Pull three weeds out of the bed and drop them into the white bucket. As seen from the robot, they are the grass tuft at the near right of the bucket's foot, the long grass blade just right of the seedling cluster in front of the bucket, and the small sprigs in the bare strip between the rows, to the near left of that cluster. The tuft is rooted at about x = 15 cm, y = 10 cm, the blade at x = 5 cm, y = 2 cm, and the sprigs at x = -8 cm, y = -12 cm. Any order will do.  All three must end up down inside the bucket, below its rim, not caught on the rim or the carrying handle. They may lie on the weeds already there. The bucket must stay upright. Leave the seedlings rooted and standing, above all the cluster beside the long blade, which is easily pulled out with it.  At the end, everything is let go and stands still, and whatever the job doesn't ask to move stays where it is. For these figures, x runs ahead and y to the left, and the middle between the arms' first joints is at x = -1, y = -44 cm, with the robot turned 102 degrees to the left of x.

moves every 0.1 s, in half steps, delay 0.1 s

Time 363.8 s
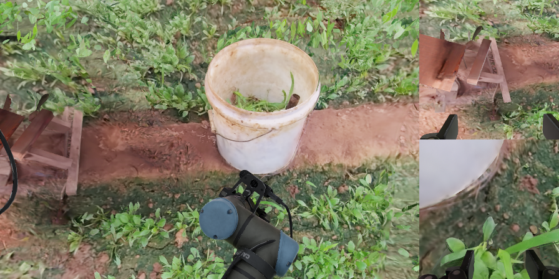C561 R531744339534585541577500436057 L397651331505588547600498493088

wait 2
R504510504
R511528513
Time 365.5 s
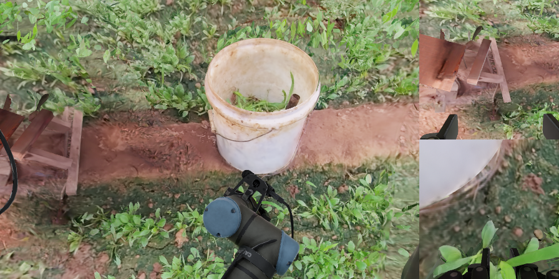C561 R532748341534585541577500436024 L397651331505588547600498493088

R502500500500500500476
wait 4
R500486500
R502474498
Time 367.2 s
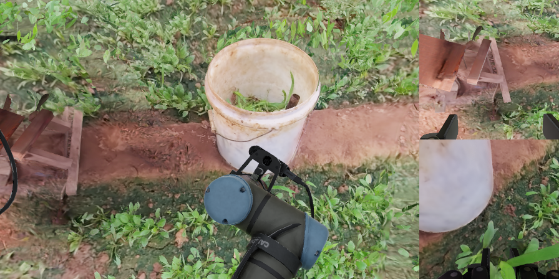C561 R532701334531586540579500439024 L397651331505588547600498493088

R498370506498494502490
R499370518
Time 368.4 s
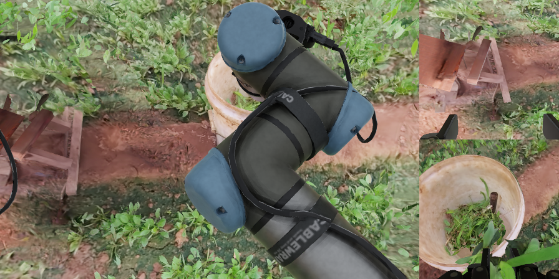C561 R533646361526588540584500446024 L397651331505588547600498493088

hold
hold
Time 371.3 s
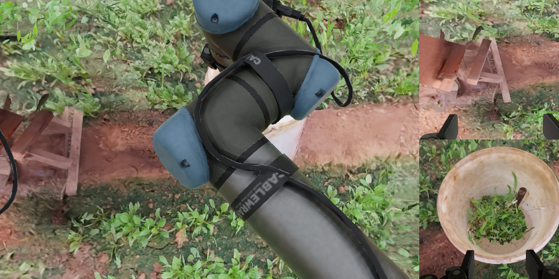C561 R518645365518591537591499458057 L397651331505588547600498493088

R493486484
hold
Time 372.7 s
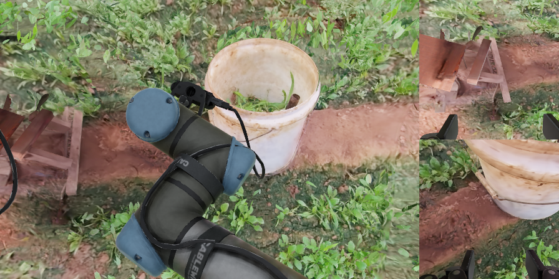C561 R489696347516592536591500458057 L397651331505588547600498493088

R469714376
R495690378
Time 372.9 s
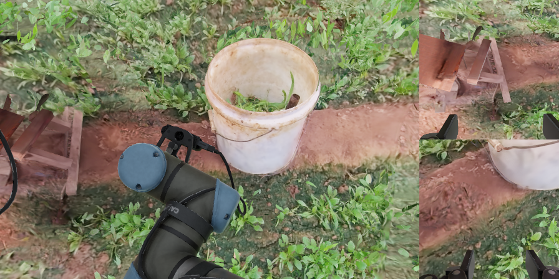C561 R486716336517592536591500458057 L397651331505588547600498493088

R514662391
R527630406
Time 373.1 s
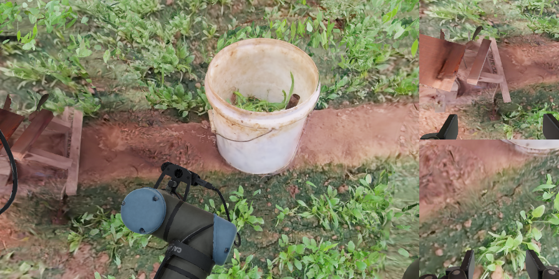C561 R487734323517592536591500458057 L397651331505588547600498493088

R527594430502500498500
R521556456
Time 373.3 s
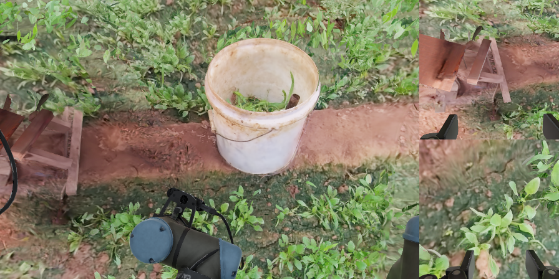C561 R489741318517592536591500458057 L397651331505588547600498493088

R509524481
R504506496
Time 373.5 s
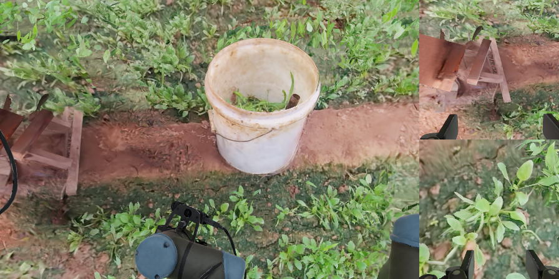C561 R490744316517591537591500458057 L397651331505588547600498493088

hold
hold
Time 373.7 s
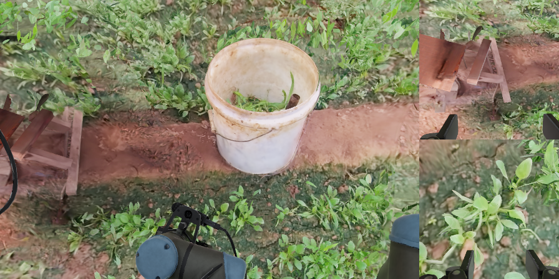C561 R490744316517591537591500458057 L397651331505588547600498493088

hold
R502512504
R505530512
R507538516
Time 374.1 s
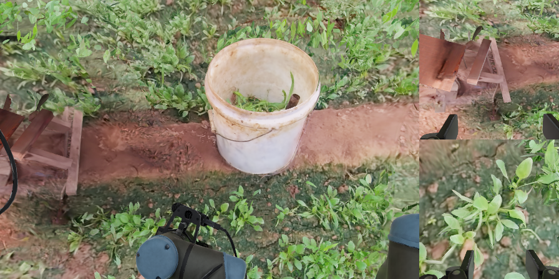C561 R490746316517591537591500458057 L397651331505588547600498493088

R507526512
R504508504
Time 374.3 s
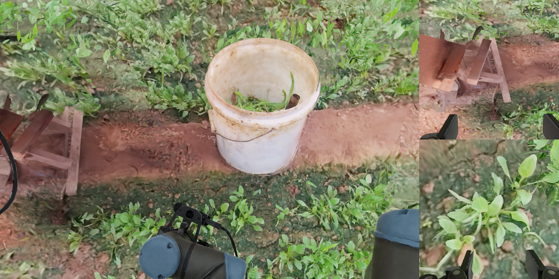C561 R491749318517591537591500458057 L397651331505588547600498493088

hold
hold
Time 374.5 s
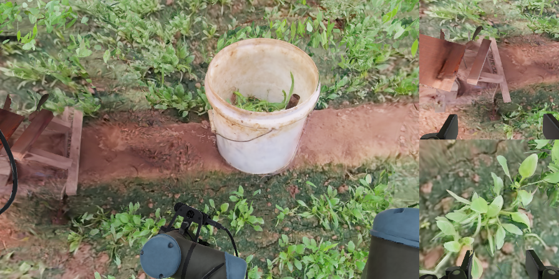C561 R491749318517591537591500458057 L397651331505588547600498493088

hold
R500500500500500500460
R500500500500500500460
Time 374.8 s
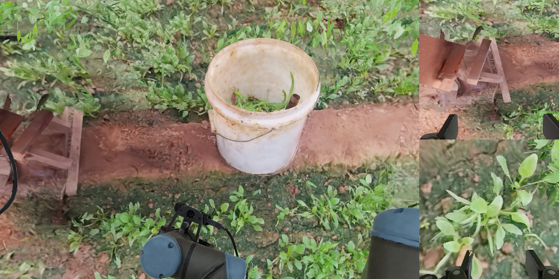C561 R491749318517591537591500458056 L397651331505588547600498493088

R500500500500500500460
R500500500500500500460
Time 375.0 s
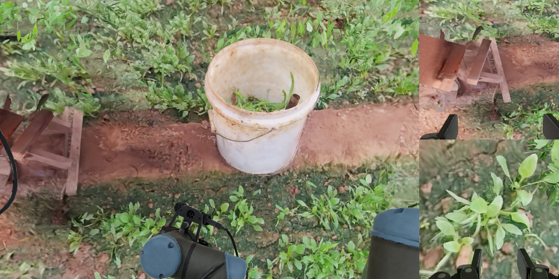C561 R491749318517591537591500458026 L397651331505588547600498493088

R500500500500500500473
R500500500500500500474
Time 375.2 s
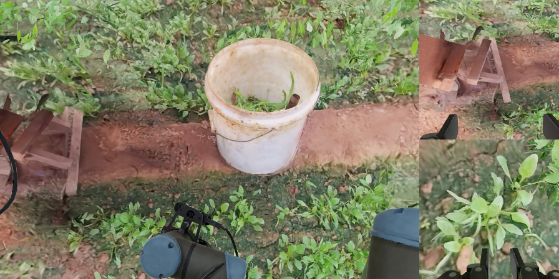C561 R491749318517591537591500458025 L397651331505588547600498493088

R500500500500500500474
hold
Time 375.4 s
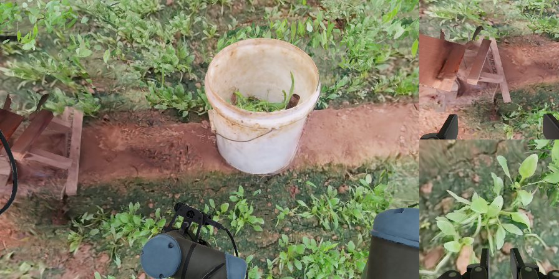C561 R491749318517591537591500458025 L397651331505588547600498493088

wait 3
R500488500
R500474500
R502448502
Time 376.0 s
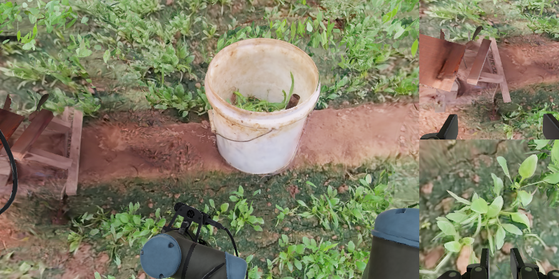C561 R491747318517591537591500458025 L397651331505588547600498493088

R500430504
R503402510
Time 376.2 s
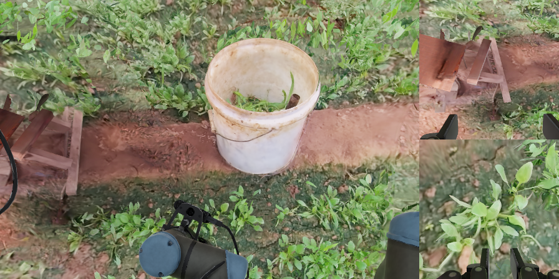C561 R492742318517591537591500458025 L397651331505588547600498493088

R505386514
R510376521500498502490
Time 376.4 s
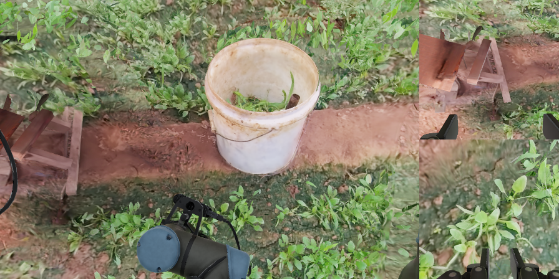C561 R492732319517591537591499458025 L397651331505588547600498493088

R512378525500496500490
R516382531
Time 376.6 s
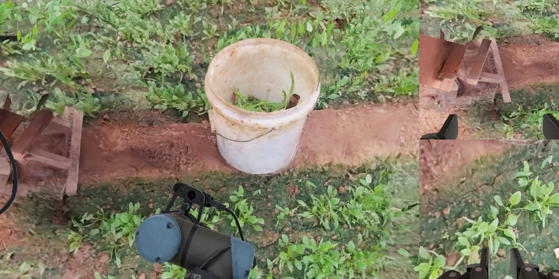C561 R494718322517591537591500459025 L397651331505588547600498493088

R519382535500496500490
R523384542500496502490
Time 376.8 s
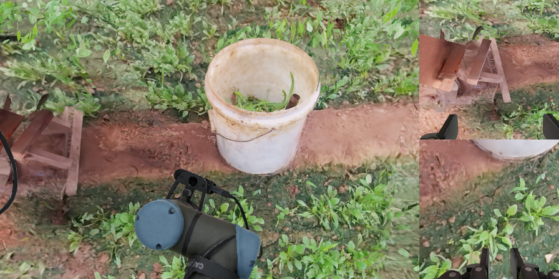C561 R495710324517591537592499460025 L397651331505588547600498493088

R523386546500494502490
R528390550
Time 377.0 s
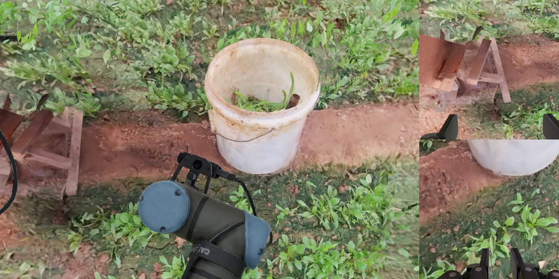C561 R497699328516591537592500462025 L397651331505588547600498493088

R530392552498496500490
R532394558498496500490
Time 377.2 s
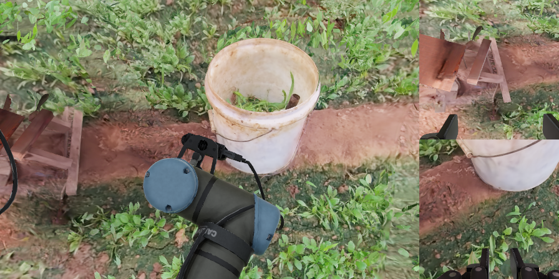C561 R500689333515592537593500463025 L397651331505588547600498493088

R532396560
R535400564500496500490
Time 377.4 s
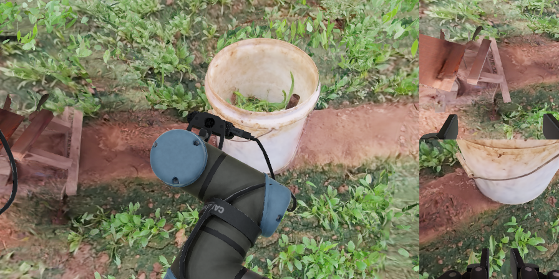C561 R503680338515592537593500464025 L397651331505588547600498493088

R537404566500496500490
R537406570500494500490
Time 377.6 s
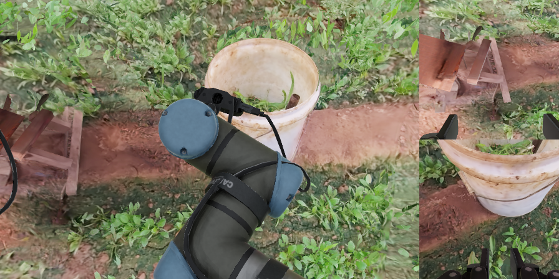C561 R506671344514592537594500465025 L397651331505588547600498493088

R539408571
R539410573498496500490
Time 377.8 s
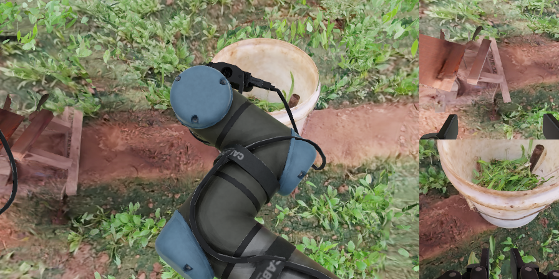C561 R510662351514592538594500467025 L397651331505588547600498493088

R541412575498496502490
R535422566
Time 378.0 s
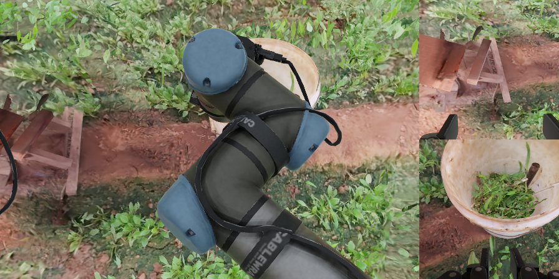C561 R514654358513592537595500468025 L397651331505588547600498493088

R530436556500496500490
R516466531
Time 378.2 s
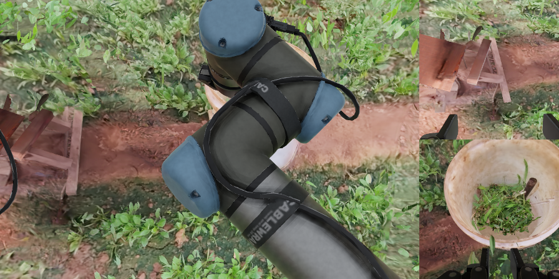C561 R517647364512592537595500469025 L397651331505588547600498493088

R507486514
hold
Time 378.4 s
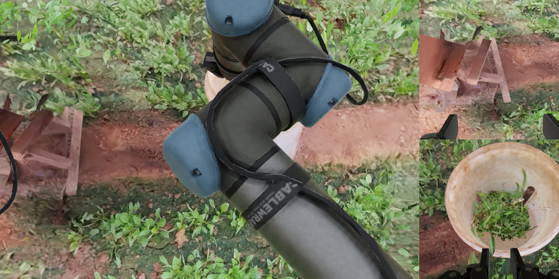C561 R518646365512592537595500469025 L397651331505588547600498493088

hold
R501516516
R510554553498498500490
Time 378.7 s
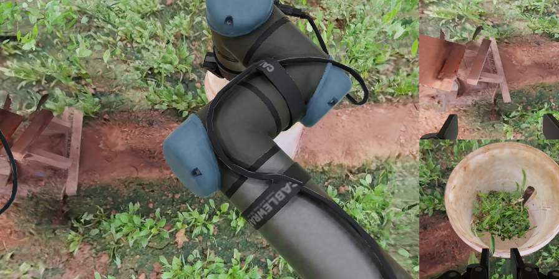C561 R518646365512592537595500469025 L397651331505588547600498493088

R527606598498494500490
R551644627498492500490
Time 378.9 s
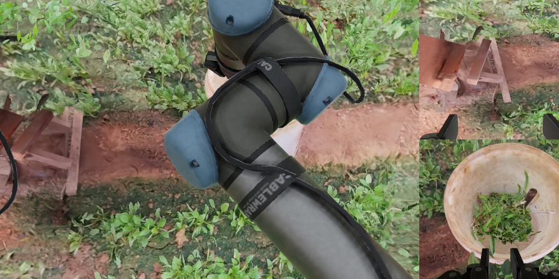C561 R520654373512592537596500471025 L397651331505588547600498493088

R569658629498492500490
R574644609500492500490
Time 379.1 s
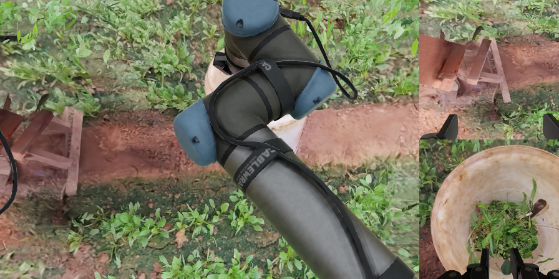C561 R527672388510592537597500474025 L397651331505588547600498493088

R557602570
R528550530
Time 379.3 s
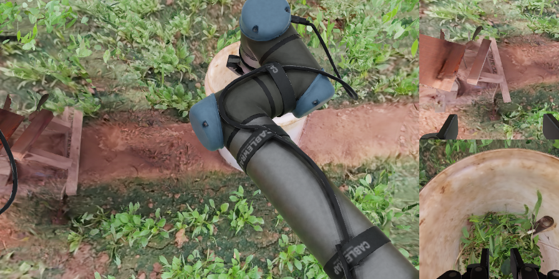C561 R532679393510592538597500476025 L397651331505588547600498493088

R507514508
hold
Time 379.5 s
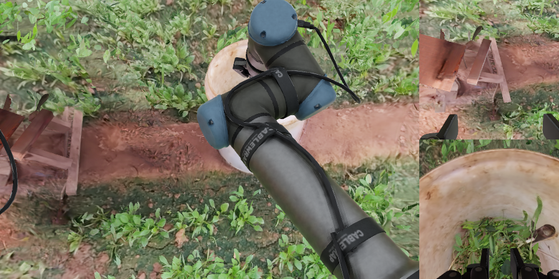C561 R533681394510592538597500476025 L397651331505588547600498493088

hold
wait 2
R500494500500500500532
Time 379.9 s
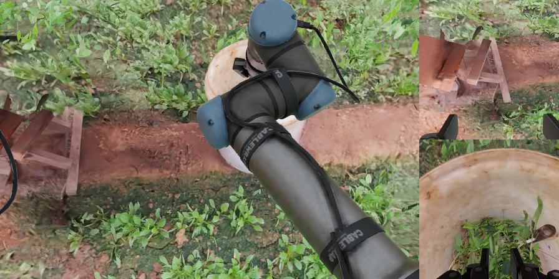C561 R533681394510592537597500476025 L397651331505588547600498493088

R500486500500500500532
R502460496500500500532
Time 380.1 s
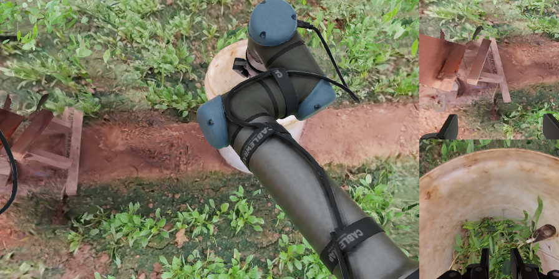C561 R533681394510592537597500476033 L397651331505588547600498493088

R501440490500500500524
R506408470500500502512
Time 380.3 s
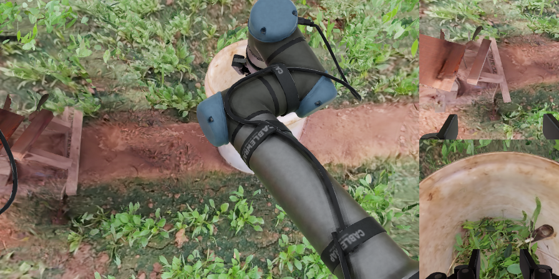C561 R533676393510592537597499476057 L397651331505588547600498493088

R509392451
R513382431
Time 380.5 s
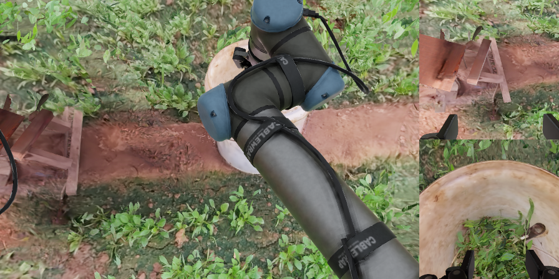C561 R534667389509592537597500476057 L397651331505588547600498493088

R514388421
R520398410
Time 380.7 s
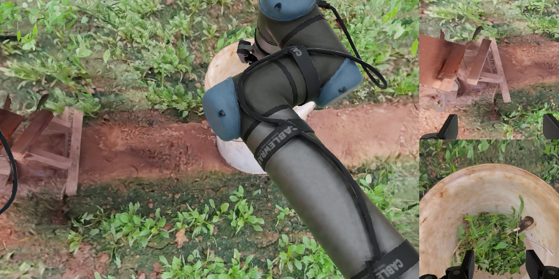C561 R535657382509593537597500476057 L397651331505588547600498493088

R519402406
R518420415
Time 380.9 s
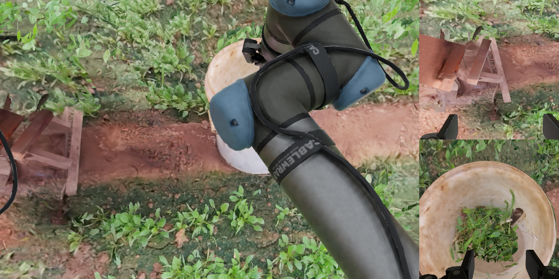C561 R537648374509593537597500476057 L397651331505588547600498493088

R515432425
R511462457
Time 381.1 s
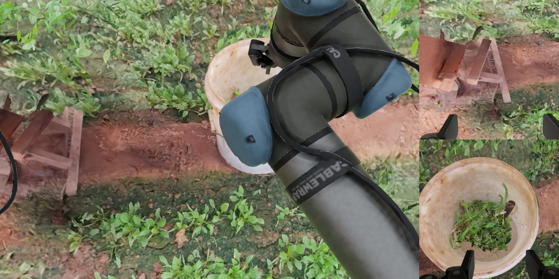C561 R538642367509592537597500476057 L397651331505588547600498493088

R505482482
hold
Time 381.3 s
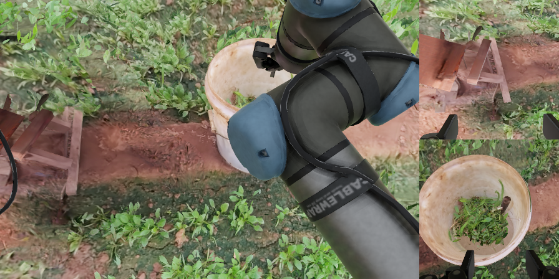C561 R539640364509592537597500476057 L397651331505588547600498493088

hold
hold
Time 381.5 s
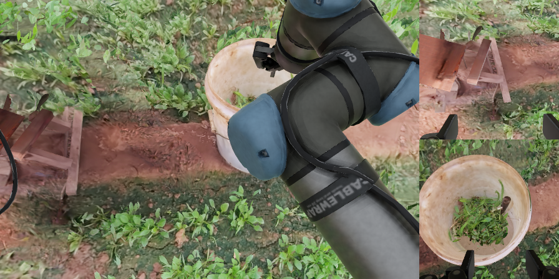C561 R539640364509592537597500476057 L397651331505588547600498493088

hold
hold
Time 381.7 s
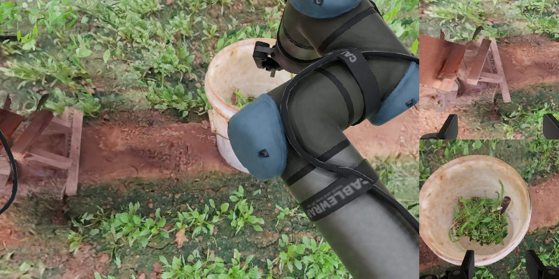C561 R539640364509592537597500476057 L397651331505588547600498493088

hold
hold
